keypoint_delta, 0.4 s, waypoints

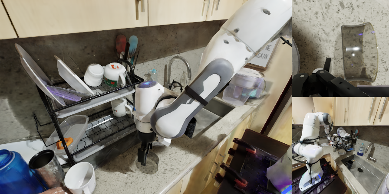R -5 549 398, -2 100 -8, -32 -8 -95, 88. Camera 633, -1 52 86, 100 2 0

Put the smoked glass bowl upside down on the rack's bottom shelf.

R507497500499501500500501499
